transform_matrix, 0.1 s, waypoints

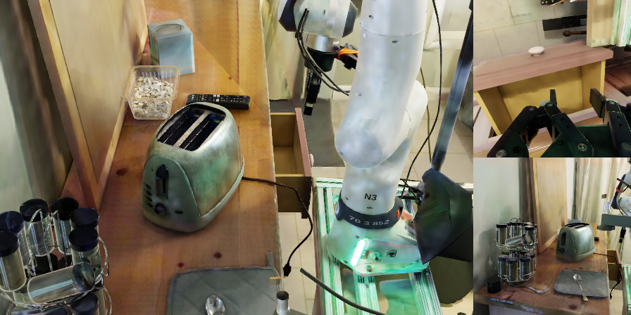R 113 -413 17, 14 20 -97, 7 98 21, 51. Camera 213 959 874, 6 -80 -60, -100 -7 0
matrix: -0.987 0.071 0.142 0.113 0.099 0.975 0.197 -0.413 -0.124 0.209 -0.970 0.017; gripper: 0.051

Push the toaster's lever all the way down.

matrix: -0.980 0.117 0.162 0.180 0.140 0.981 0.137 -0.358 -0.143 0.157 -0.977 0.087; gripper: 0.044
